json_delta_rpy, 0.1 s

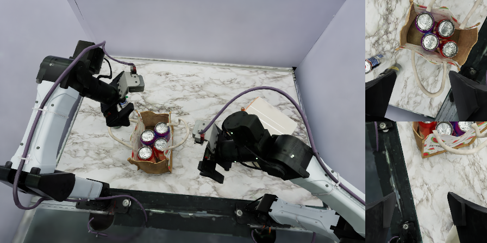R 120 -58 265, 14 72 -68, 98 -20 -1, 88. L 249 208 291, 20 -56 -81, -93 -37 3, 90. Camera -83 5 855, 48 2 -88, 8 -100 2

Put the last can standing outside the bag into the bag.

{"left": {"position": {"x": 0.1, "y": -0.4, "z": -0.4}, "grip": 1.00}}
